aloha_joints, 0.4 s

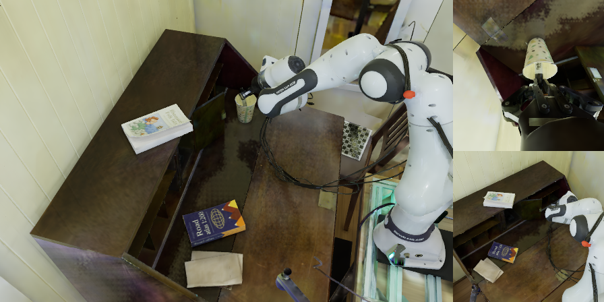R joints -41 29 10 -115 10 186 -15, 639 -406 129, 58 -32 -75, 48 88 0, 22. Camera 378 709 1137, 18 -61 -77, -96 -29 0
[-0.707, 0.515, 0.173, -2.010, 0.179, 3.246, -0.264, 0.25]

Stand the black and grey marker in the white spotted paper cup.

[-0.728, 0.532, 0.196, -2.005, 0.208, 3.268, -0.308, 0.46]
